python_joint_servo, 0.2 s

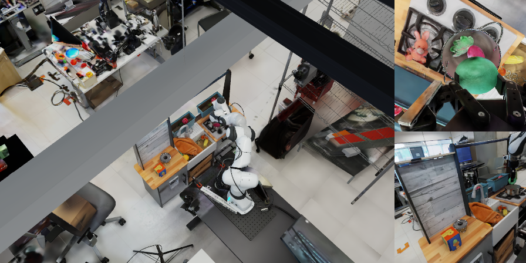R joints -48 59 22 -78 -28 141 -45, 651 -391 328, 11 -7 -99, -47 87 -12, 59. Camera -612 942 3153, 39 -34 -86, -64 -76 1
arm.servo_j([-0.838, 1.035, 0.391, -1.359, -0.495, 2.453, -0.787])
arm.gripper.move(0.059)

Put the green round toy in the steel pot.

arm.servo_j([-0.799, 1.178, 0.387, -1.127, -0.461, 2.341, -0.809])
arm.gripper.move(0.019)
